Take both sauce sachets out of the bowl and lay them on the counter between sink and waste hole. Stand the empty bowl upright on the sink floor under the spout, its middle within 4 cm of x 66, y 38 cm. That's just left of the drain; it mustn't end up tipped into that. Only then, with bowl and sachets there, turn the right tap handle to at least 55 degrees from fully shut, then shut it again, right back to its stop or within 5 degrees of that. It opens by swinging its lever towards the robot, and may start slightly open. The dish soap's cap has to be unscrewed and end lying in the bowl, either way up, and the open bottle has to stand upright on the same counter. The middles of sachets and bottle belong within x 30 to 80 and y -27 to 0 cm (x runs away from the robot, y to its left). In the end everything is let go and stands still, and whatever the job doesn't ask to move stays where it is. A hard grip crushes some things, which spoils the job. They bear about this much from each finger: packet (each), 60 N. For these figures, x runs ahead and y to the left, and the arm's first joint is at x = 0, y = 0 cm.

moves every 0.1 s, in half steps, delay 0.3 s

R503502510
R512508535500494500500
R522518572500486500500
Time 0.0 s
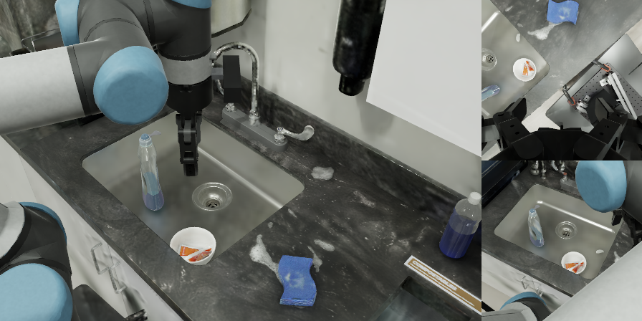C542 R480635403499600500504500400085

R526534616500478500500
R520552657500474500500
R502574693500472500500
R473596718500468500500
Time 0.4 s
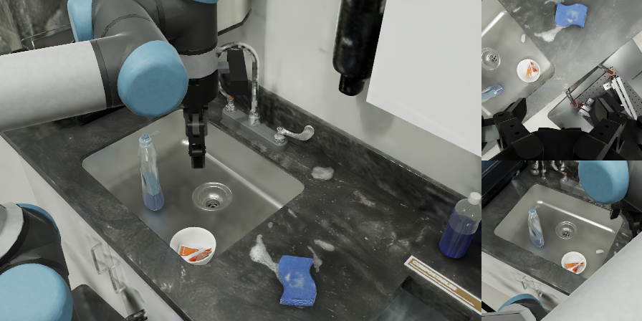C542 R483637411499600500510500400085

R436620734500466500500
R396640736500466500500
R362654722498468500500
R337658694498468500500
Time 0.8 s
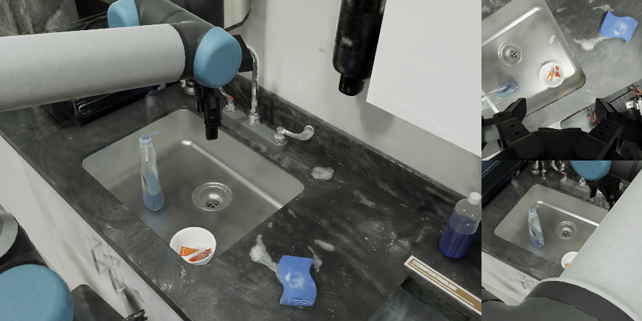C542 R482651447499600500528500404085

R328654659500470500500
R336638620500476500500
R364612581500482500500
R412572543498490500500
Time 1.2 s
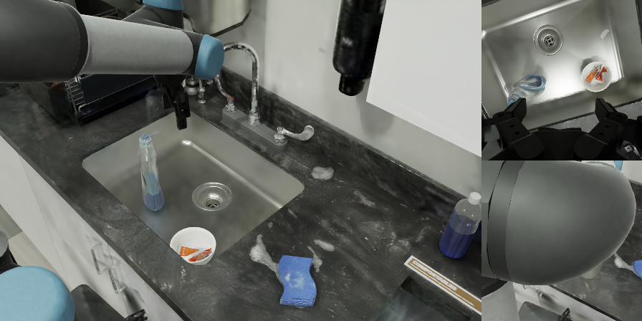C542 R458678487500600500548500412085

R461534516
R490510503
hold
hold
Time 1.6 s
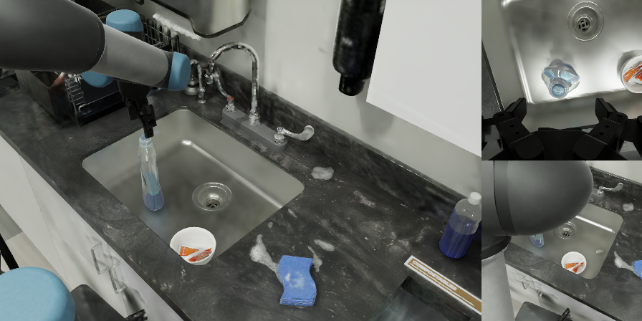C542 R436696501500600500557500418085

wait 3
R502508500500496500475
R504516502500494500475
R506524503500492500477
R509526505500492500493
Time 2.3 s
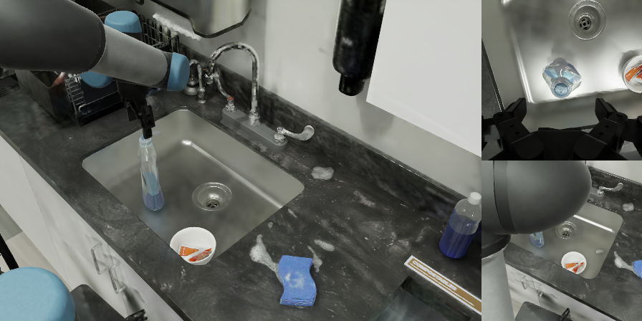C542 R435697501500600500557500418084

R509526505500492500500
R509526505500494500500
R508524503
R506522501
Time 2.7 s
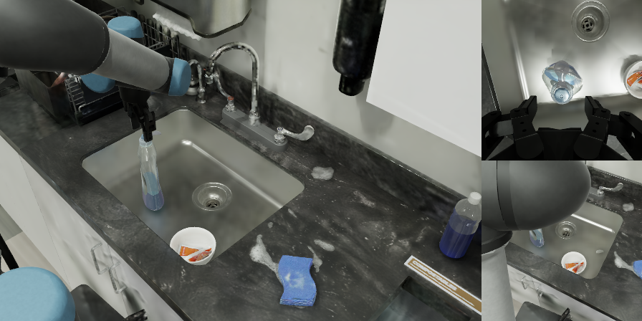C542 R436701502500600500561500421060

R504518500
R504516500
R504512500
R504508500
